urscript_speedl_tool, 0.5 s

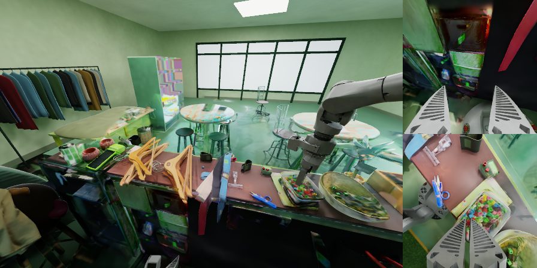R 440 482 461, 0 100 4, 77 -3 64, 9. L -178 828 319, 0 65 76, 100 1 -1, 119. Base. Camera 597, 0 46 89, 100 0 0

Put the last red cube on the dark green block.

speedl(in_tool([0.203, 0.081, 0.005, -0.20, 0.26, 0.51]), a=5) # right
rq_move(255) # right
speedl(in_tool([0.000, 0.000, 0.000, 0.00, 0.00, 0.00]), a=5) # left
rq_move(2) # left
set_base([0.000, 0.000, 0.000])
